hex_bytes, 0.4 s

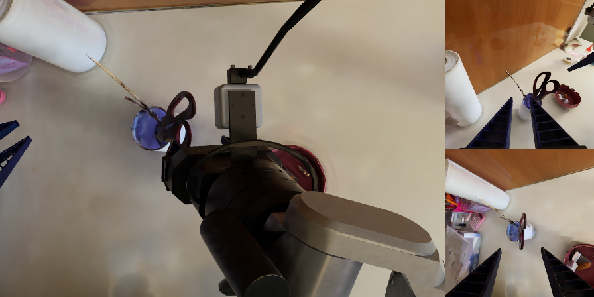R -186 637 60, -52 70 49, 83 55 9, 62. L -401 586 69, 68 37 63, 71 -13 -69, 27. Camera 861, -24 97 8, 97 24 0

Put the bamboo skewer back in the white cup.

83E84D73D800800800675800800800800800800BBC
